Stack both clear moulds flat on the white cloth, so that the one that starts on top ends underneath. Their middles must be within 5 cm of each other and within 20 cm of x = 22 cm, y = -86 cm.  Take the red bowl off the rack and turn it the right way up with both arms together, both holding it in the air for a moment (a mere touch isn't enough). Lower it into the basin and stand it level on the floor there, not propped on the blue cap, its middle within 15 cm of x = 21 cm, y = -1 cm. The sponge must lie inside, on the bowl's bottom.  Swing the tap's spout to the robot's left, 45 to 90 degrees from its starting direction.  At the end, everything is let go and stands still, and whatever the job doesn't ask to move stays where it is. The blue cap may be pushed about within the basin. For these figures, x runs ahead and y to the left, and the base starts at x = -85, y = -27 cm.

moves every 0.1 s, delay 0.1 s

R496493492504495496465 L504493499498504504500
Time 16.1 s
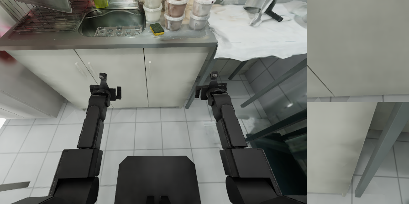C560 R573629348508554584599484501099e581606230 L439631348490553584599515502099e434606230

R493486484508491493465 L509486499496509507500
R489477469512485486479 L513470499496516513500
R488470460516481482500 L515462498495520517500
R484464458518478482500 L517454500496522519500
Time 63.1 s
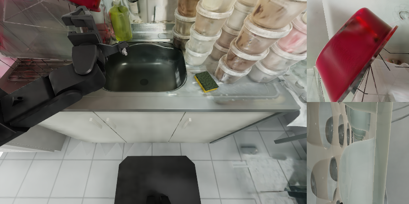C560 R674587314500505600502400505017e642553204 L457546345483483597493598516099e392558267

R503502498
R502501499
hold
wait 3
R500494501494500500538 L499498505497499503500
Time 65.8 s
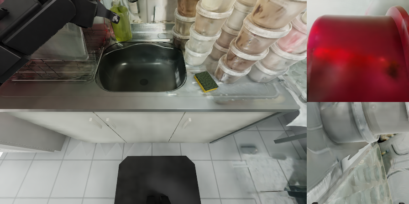C560 R640574293477523595525408529054e634541174 L446538380469512594448581473099e401535289

R491500497501500503500 L498499503
R495501497 L498499503
R495501498 L498499503
R495500498 L499499502
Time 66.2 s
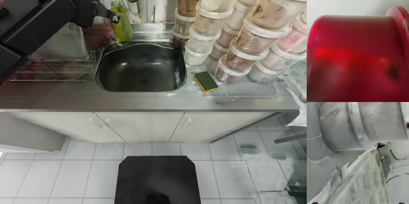C560 R638573292476522595526408528054e633542174 L446538381469512594448581472099e401534289

R496501498
R497501498
R498501499
hold
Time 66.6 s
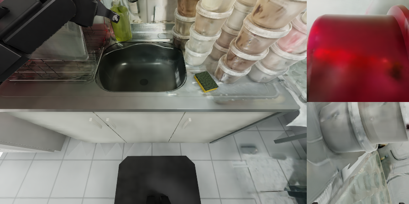C560 R637573292476521595528408528054e633542173 L446538381469512594448581472099e401534290

hold
hold
hold
R500500500500500500505 L500500500500500500460
R500500500500500500505 L500500500500500500460
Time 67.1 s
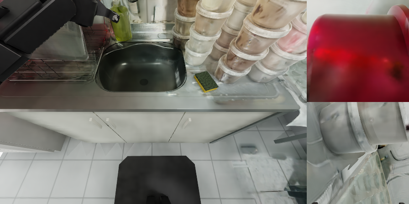C560 R637573292476521595528408528055e633542173 L446538381469512594448581472092e401534290

L500500500500500500460
L500501500500500500460
L499501499499500500460
L499501499500500500460
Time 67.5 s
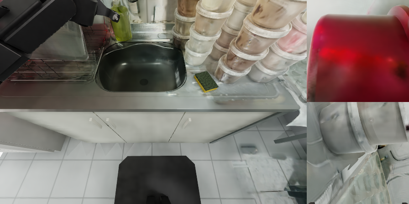C560 R637573292476521595528408528058e633542173 L446537381469512594448581473058e401534290

L499501500500500500460
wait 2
L500500500
L501499500
L506491501
L511484502
L522471505
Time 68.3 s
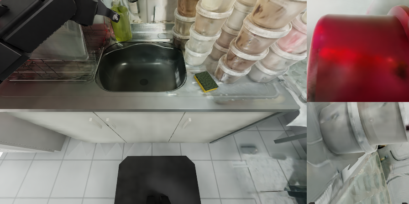C560 R637573292476521595528408527058e633542173 L447537381468512594447580472058e402533291

L527458508
L531452505503503497490
L531455501503505497490
L531465486504511495490
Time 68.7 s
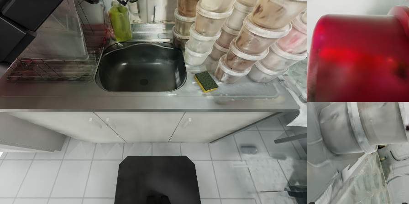C560 R637573292476521595528408527058e633542173 L457524383471513595447580473058e408529297

L534471473505517492490
R488497504500496506500 L538479453508527490490
R475494507499492512500 L534484442510531489490
R456490514498487519500 L528493436509531489490
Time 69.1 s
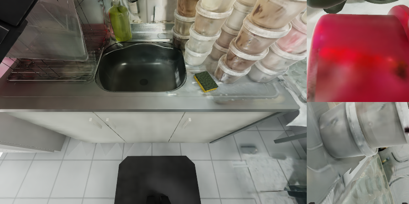C560 R634573292473520594534410528058e633542174 L471515372500508600453588493058e405527294

R443485520498482525500 L530494436508531488490
R437482522499480525500 L524495442504528484490
R439484521498481525500 L516499449499526481490
R439486519498481525500 L507506459492522477490
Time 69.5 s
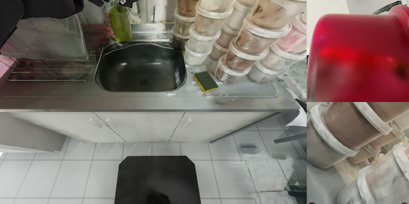C560 R610566300445504584560432542058e639545185 L484513348547496588480597515058e392535279

R439487519498481525500 L500509465487519475490e485529467
R439487519497481526500 L498509469486518474490e488529467
R439487518497481526500 L498507471486518473490
R441487517496482525500 L497509471485518474490
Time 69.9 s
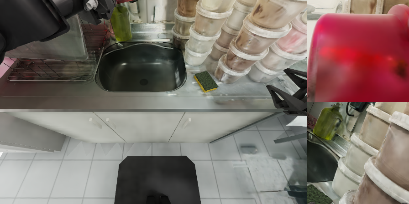C560 R589560306430483570569457559058e642551200 L485517336566492574515599497058e387545268

R444489516495483525500 L497509471485518474490
R447492514491484524500 L498510471485518474490
R451496514486484523500 L499509471485518474490
R454497513484483520500 L499509470485518474490
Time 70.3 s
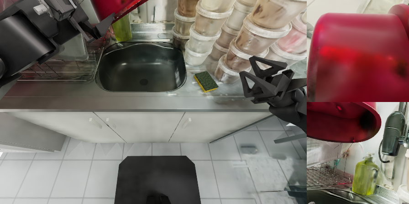C560 R563553312425461552559494580058e637565220 L485522324580476555549578462058e384553256

R456498512482483518500 L498509470485518474490
R455500511481483518500 L499510470485519474490
R455500510481482518500 L499509471485519474490
R455498511482484516500 L499509475486516477490
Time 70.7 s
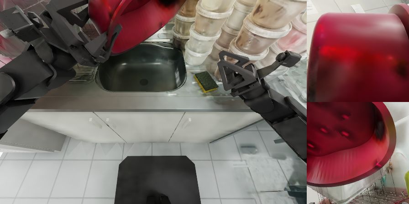C560 R547550315424453545537527589058e631574234 L484525313581458541559549436058e384559248

R457497512484486514500 L500508479488514480490e509522485
R462493513489490510500 L501505485492510485490e509519490
R464492515492493506500 L499502492495505490490
R471487516496497503500 L498499497497503495490
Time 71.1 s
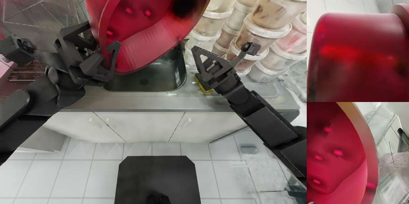C560 R530547319426448541513549586058e620582246 L485528305576444534555525420058e386565243

R472485516
R475485514
R477486512
R484491508
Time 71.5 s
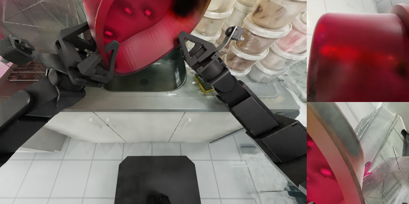C560 R519539326426447542510552585058e611585256 L485528305575443534554522419058e386565243

R490496505
R495501503
R497503502
R498503501
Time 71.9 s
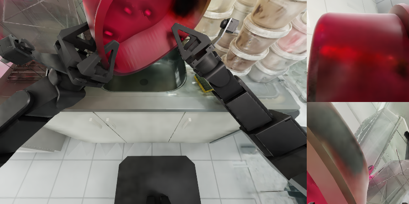C560 R517538327426447541510552585058e609585260 L484528305575443534554522418058e386565243

R499504501
R499504501
R499504502
R499503501
R500502501
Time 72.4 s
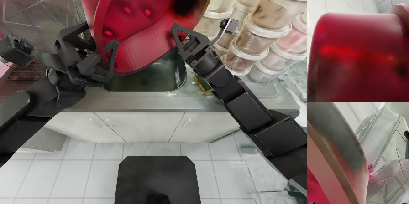C560 R517538327426447541511551585058e608585260 L484528305574442534554522419058e387566243

R500502502
R500501501
R500501502
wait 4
R500501500500500500460
